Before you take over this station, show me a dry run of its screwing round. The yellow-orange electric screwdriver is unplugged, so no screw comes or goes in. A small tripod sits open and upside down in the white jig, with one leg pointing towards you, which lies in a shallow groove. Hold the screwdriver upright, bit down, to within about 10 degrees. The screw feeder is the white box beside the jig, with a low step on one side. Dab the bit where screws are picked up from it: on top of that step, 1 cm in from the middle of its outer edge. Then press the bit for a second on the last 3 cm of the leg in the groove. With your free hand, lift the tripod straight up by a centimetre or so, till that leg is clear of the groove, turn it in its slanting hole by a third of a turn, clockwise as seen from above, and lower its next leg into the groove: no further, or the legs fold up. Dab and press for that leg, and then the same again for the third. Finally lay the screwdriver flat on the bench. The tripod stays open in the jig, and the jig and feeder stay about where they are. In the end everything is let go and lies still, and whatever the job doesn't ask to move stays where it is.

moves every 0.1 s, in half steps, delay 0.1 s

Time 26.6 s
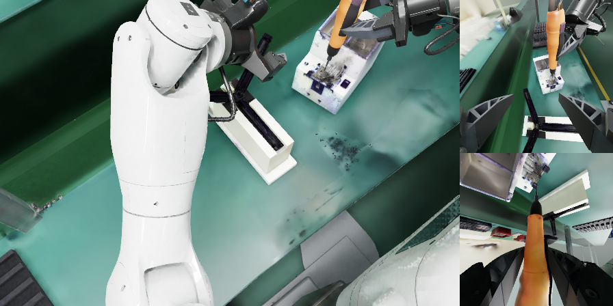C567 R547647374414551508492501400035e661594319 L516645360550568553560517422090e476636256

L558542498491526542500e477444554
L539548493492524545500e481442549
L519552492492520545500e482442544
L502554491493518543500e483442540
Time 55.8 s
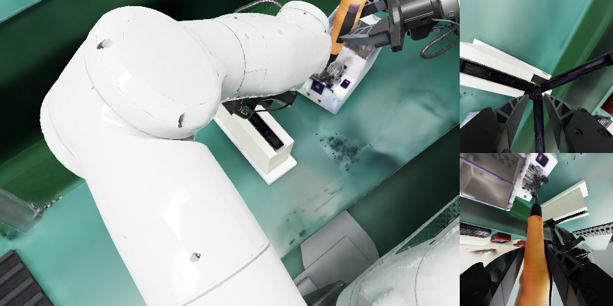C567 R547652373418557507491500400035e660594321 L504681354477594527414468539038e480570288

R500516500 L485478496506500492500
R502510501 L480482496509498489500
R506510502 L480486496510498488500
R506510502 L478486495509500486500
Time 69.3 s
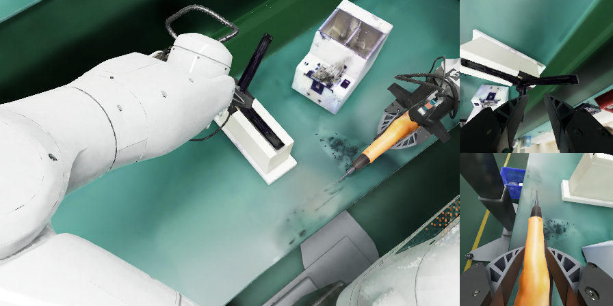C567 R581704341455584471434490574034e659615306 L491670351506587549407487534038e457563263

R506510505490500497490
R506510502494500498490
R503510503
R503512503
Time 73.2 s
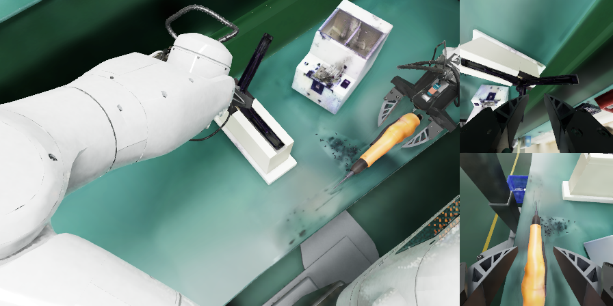C567 R584700343457582463433498574061e658614311 L491670351506587549407487534038e457563263

R502472504e509470508
R503472505
R505472504
R505470504
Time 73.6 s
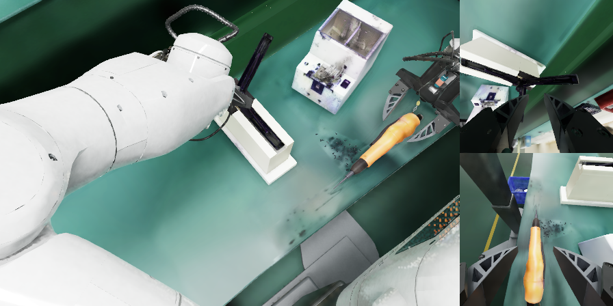C567 R585694344457582463433498574061e659609312 L491670351506587549407487534038e457563263

R505470504e507476501
R502478504e508474506
R500490503
hold
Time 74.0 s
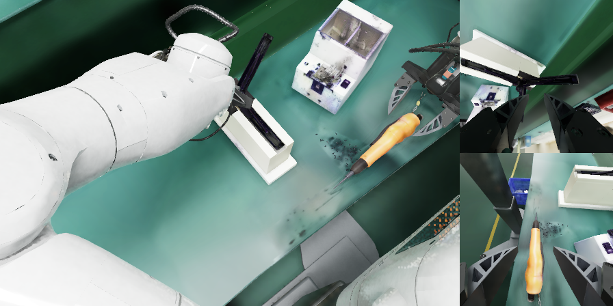C567 R585690344457582463433498574061e661606312 L491670351506587549407487534038e457563263

hold
hold
hold
hold
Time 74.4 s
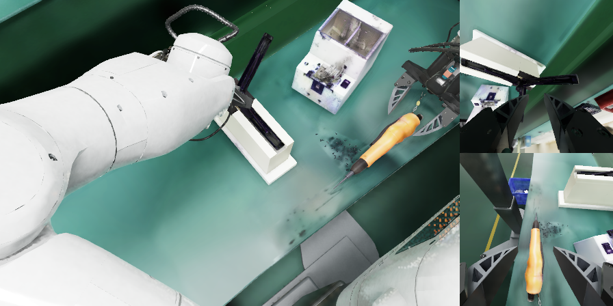C567 R585689344457582463433498574061e661606312 L491670351506587549407487534038e457563263

hold
hold
hold
hold
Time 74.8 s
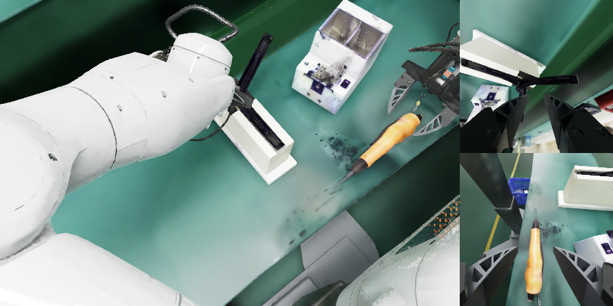C567 R585689344457582463433498574061e661606312 L491670351506587549407487534038e457563263

hold
hold
hold
hold
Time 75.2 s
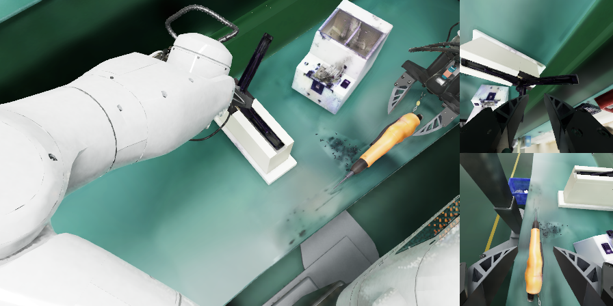C567 R585689344457582463433498574061e661606312 L491670351506587549407487534038e457563263

done
